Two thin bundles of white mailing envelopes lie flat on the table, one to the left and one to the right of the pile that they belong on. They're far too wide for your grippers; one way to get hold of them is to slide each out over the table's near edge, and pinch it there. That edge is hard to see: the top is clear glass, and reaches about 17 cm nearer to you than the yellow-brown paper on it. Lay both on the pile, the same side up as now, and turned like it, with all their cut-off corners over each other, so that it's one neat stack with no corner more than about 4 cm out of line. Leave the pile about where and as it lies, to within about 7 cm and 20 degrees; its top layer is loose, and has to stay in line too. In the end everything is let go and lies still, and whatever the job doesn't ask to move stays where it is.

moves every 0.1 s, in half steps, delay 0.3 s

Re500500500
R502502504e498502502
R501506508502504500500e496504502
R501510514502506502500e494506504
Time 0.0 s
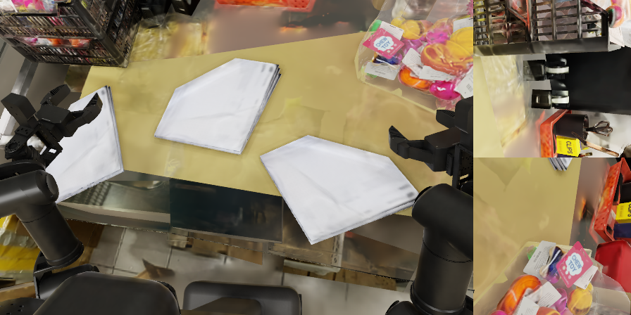C570 R570668324475558577595501530094e561676219 L379669362532528590594500466095e375692238

R501512514502508502500e492506503
R503514518502508502500e490508505
R501516522502510502500e487510507
R502520524504512502500e485510507
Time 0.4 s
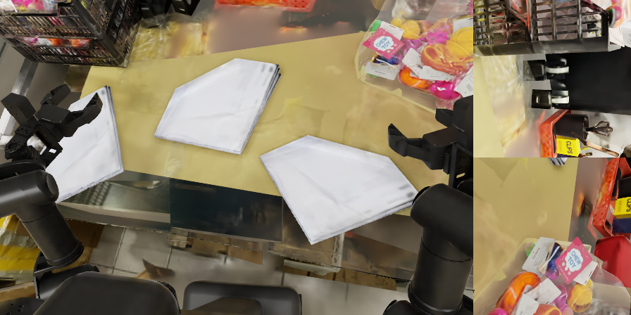C570 R571670326478557579597501526094e560677220 L379669362532528590594500466095e375692238

R500522524504512502500e484512507
R500524524502514504500e483512509
R498526526500514504500e481512511
R496526526502516504500e479512513
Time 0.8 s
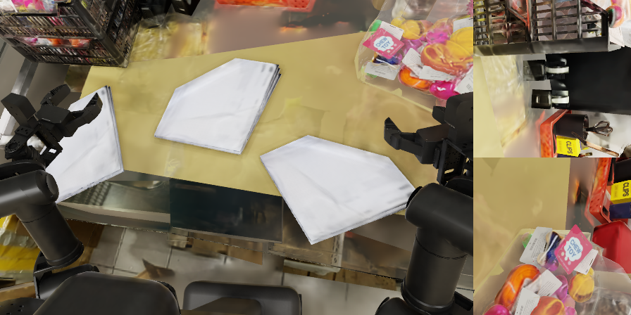C570 R571674331484555582598502518094e557679221 L379669362532528590594500466095e375692238

R494528524502516504500e477514511
R495530522500516504500e477514511
R491530521498516502500e477512513
R487530519498516502500e475512512
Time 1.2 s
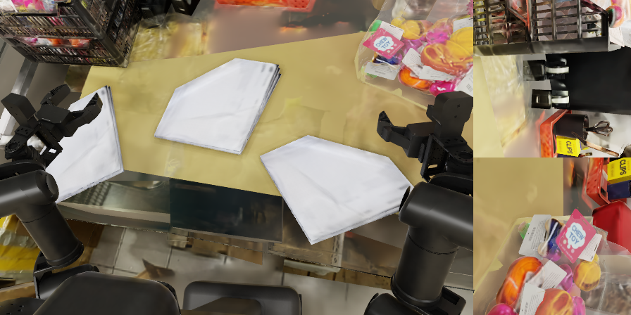C570 R571679335492554584600504507094e553681223 L379669362532528590594500466095e375692238

R485530517498516504500e475512512
R483530513496516504500e475512512
R481530511496516502500e473512514
R479528509496516502500e473512514
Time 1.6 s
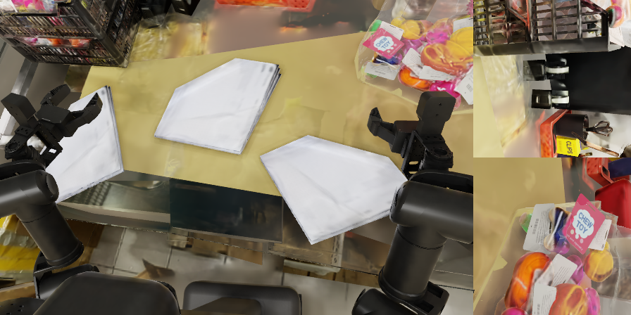C570 R569686340502555584600506493094e548684225 L379669362532528590594500466095e375692238

R476526506494514502500e473510514
R476522504494514502500e475508516
R474520502494514502500e475508514
R476520500494512500500e475508512
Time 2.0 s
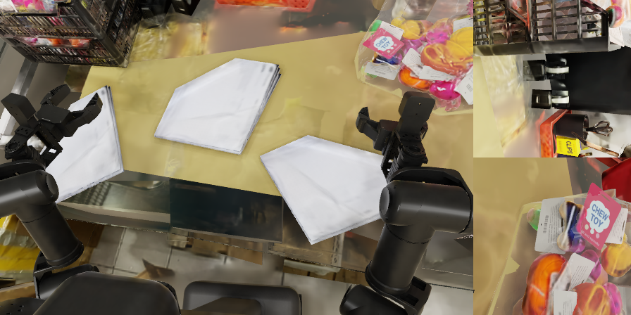C570 R566692341512558580598506481094e542687227 L379669362532528590594500466095e375692238

R476516498494510500500e475506512
R474514496494510500500e475506512
R476512494494510500500e477504513
R476510494494508500500e479504513
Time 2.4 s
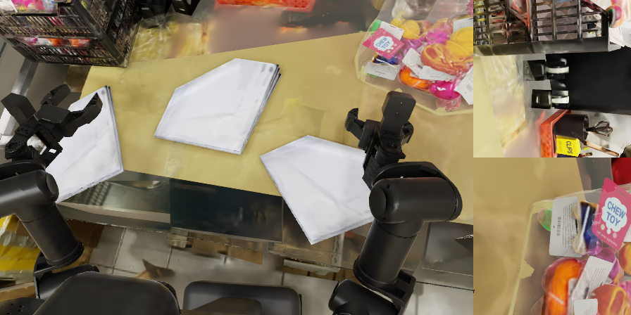C570 R562695341519561577596505472094e538688229 L379669362532528590594500466095e375692238

R480508495494508498500e481502513
R480504495494506498500e481502511
R480504495494504500500e483502511
R484502495496504500500e485502507
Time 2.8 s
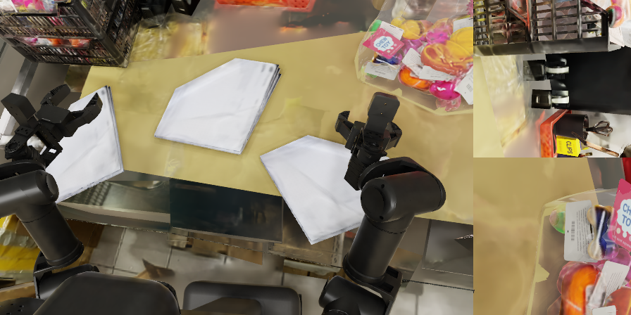C570 R558698339526564572593502464094e533690231 L379669362532528590594500466095e375692238

R488502495498504500500e488502505
R490500497498504498500e490502503
R492500497e494500504
R492500499e496500504
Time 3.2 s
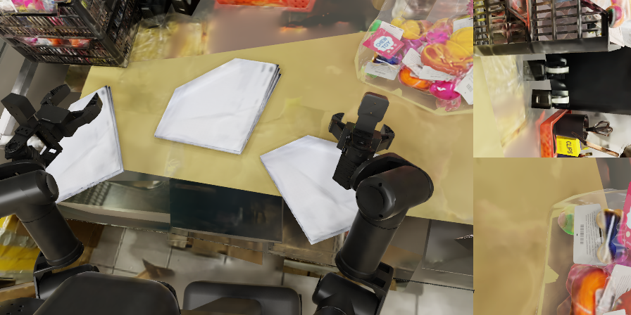C570 R555698338529567569592501461094e530690233 L379669362532528590594500466095e375692238

R498498500e498500504
hold
hold
hold
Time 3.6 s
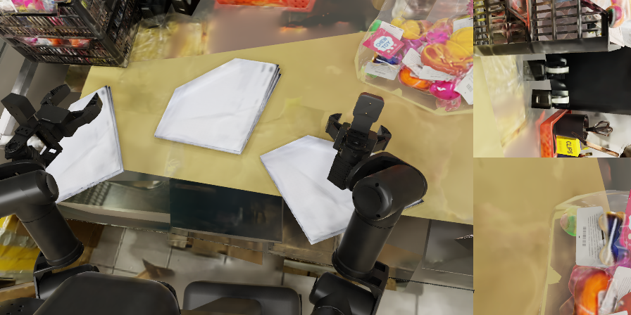C570 R553698338530567568592500460094e529690233 L379669362532528590594500466095e375692238

hold
R500502500 L487508507496492500500
R500506500 L475518512494486500500
R498512500 L463528520490476497500
R498516500e538496476 L450538525484470497500
R498518500e546494473 L450538529484470495500e512490533
